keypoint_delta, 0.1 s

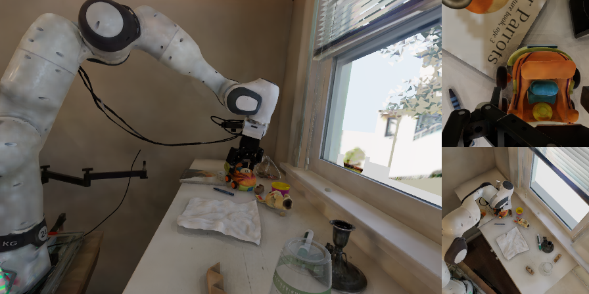R 92 203 801, -16 96 23, 83 1 55, 88. Camera 253, 1 14 99, 100 -9 0

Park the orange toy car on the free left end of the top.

R500500500503501502496501497
